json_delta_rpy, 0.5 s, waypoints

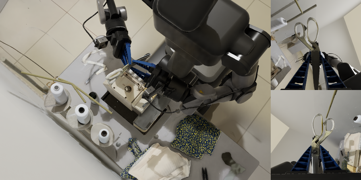R 264 -108 401, 54 80 26, 44 -1 -90, 26. L 251 -91 396, 21 -97 11, -43 1 90, 36. Camera 533 153 1410, -20 -17 -97, -64 77 0

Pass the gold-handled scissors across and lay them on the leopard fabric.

{"right": {"position": {"x": -0.2, "y": 0.1, "z": 0.5}, "rotation": {"roll": 0.1, "pitch": 0.0, "yaw": 0.0}, "grip": 0.49}, "left": {"position": {"x": 1.3, "y": -1.2, "z": -0.1}, "rotation": {"roll": -0.1, "pitch": 0.0, "yaw": 0.1}, "grip": 0.00}}
